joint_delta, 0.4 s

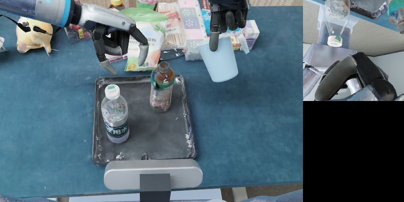R joints 100 -64 29 -66 93 85 -106, 406 -159 255, -44 34 -83, 77 -32 -55, 73, tips -32 82 122, -53 146 133, -39 71 72, -53 67 67, -67 70 56. L joints -51 -61 -49 -83 15 -43 42, 322 40 276, -74 -38 -55, 47 -88 -3, 50, tips 16 88 123, 36 131 146, 40 64 97, 48 68 75, 62 72 65. Camera -28 18 715, 52 -5 -85, -3 -100 4

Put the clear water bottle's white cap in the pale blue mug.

R500500500500500500500453t500499500i500500500 L567485463505527414607511t500500500i500501500
